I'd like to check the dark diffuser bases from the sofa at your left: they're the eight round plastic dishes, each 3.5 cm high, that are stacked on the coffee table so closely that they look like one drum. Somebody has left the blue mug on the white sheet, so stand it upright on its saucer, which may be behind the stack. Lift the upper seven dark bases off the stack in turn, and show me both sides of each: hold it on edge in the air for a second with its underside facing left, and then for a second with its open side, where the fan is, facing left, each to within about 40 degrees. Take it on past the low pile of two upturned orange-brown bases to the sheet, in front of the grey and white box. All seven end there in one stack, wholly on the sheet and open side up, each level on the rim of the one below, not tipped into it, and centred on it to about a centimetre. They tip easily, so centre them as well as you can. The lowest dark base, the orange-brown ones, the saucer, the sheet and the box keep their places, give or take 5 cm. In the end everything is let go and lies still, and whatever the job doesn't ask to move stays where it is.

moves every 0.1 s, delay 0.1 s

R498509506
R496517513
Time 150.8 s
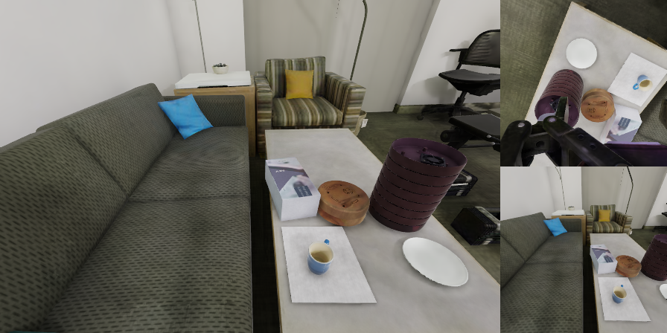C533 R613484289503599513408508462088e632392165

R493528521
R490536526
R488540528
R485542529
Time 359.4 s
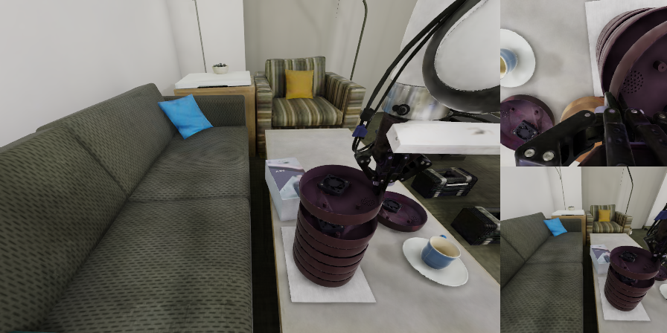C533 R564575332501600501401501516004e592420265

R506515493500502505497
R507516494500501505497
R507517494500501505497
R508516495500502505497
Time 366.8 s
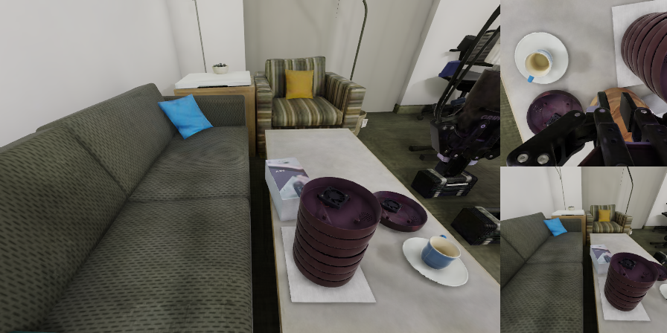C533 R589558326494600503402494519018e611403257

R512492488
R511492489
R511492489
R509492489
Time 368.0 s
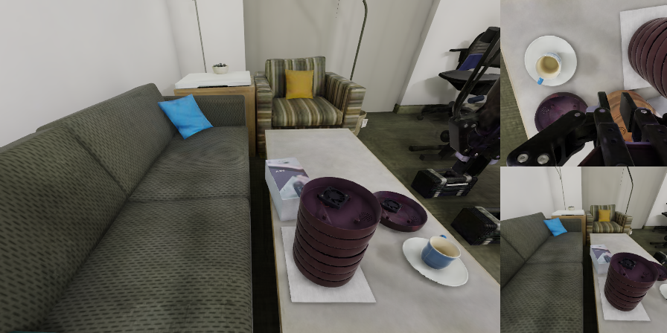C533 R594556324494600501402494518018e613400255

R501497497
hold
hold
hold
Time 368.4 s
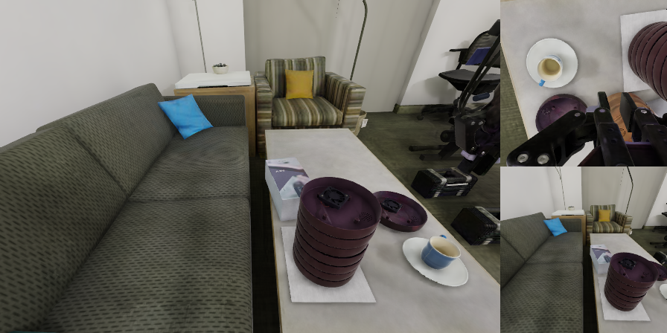C533 R594555323494600500402494517018e614399254

R500502501
R500502501
R500502501
R500502501
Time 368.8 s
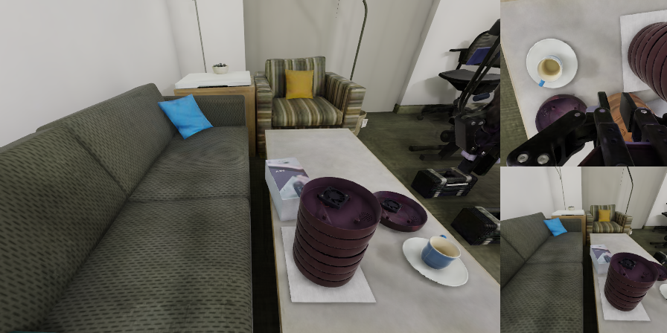C533 R594555323494600500402494517018e614399253

R500502501
R500502501
R500502501
R500502501
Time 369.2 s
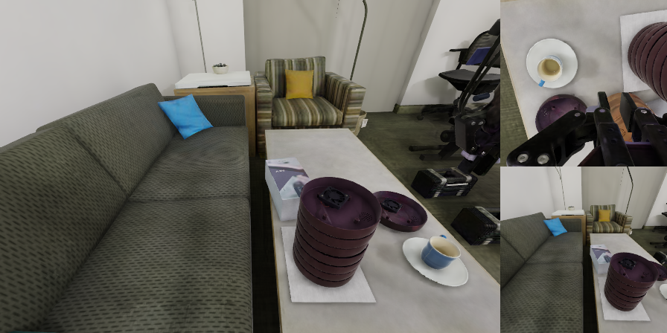C533 R594555323494600500402494517018e614399254

R500502501
R500502501
R500502501
R500501501
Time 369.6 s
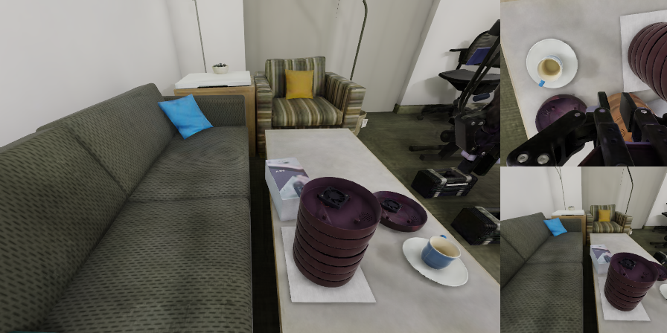C533 R594555322494600500402494517018e614399254

R500501502
R500501502
R500500502
R499500502
R499500503
done
